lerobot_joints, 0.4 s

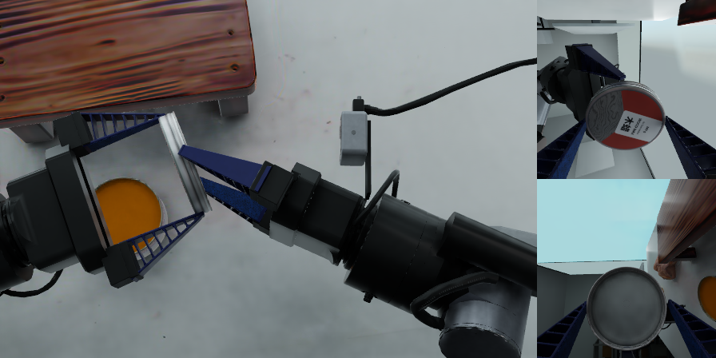R joints -26 -45 63 -109 -62 -17 -28, 345 73 215, 57 82 0, 0 0 -100, 102. L joints -8 24 6 -84 117 80 6, 346 93 215, 26 -97 -1, 97 26 0, 97. Camera 171 29 857, 23 -3 -97, -13 -99 0
{"right_j1.pos": -26.1, "right_j2.pos": -44.5, "right_j3.pos": 63.0, "right_j4.pos": -109.2, "right_j5.pos": -62.0, "right_j6.pos": -16.5, "right_j7.pos": -27.8, "right_grip.pos": 99, "left_j1.pos": -7.5, "left_j2.pos": 23.6, "left_j3.pos": 5.9, "left_j4.pos": -84.3, "left_j5.pos": 116.8, "left_j6.pos": 80.3, "left_j7.pos": 6.3, "left_grip.pos": 94}

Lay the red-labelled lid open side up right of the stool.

{"right_j1.pos": -26.7, "right_j2.pos": -43.0, "right_j3.pos": 62.3, "right_j4.pos": -108.2, "right_j5.pos": -62.3, "right_j6.pos": -15.4, "right_j7.pos": -28.2, "right_grip.pos": 61, "left_j1.pos": -7.5, "left_j2.pos": 23.6, "left_j3.pos": 5.9, "left_j4.pos": -84.3, "left_j5.pos": 116.8, "left_j6.pos": 80.3, "left_j7.pos": 6.3, "left_grip.pos": 55}
